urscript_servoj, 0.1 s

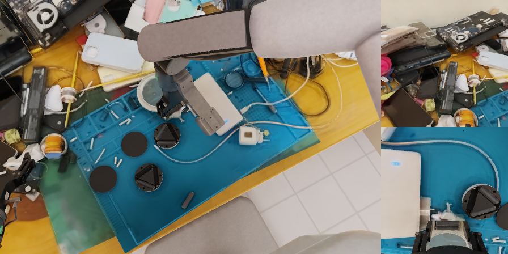R joints 100 12 -130 -72 -8 -43 47, 454 -56 47, 0 0 -100, -20 98 0, 52. L joints 8 19 -19 -118 3 54 -41, 469 323 126, 79 -20 -58, -26 -97 -3, 70. Camera 158 52 810, 29 -15 -95, -45 -89 0
servoj([1.7422, 0.2068, -2.2655, -1.2501, -0.1311, -0.7519, 0.8174]) # right
rq_move(67) # right
servoj([0.1309, 0.3287, -0.3364, -2.0522, 0.0500, 0.9466, -0.7103]) # left
rq_move(0) # left

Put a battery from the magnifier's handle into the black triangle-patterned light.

servoj([1.7093, 0.2226, -2.2242, -1.2432, -0.1518, -0.7530, 0.8480]) # right
rq_move(63) # right
